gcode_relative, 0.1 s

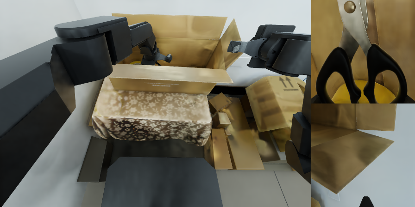R 577 -266 339, 89 -6 -45, 45 -4 89, 0. L 725 56 96, 22 -7 -97, -95 22 -23, 66. Base. Camera 214 26 591, 49 1 -87, 1 -100 -1

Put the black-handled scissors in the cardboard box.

T2 G91 G1 X-5.2 Y-1.7 Z-13.4 A-0.3 B1.0 C-0.1 S31.7
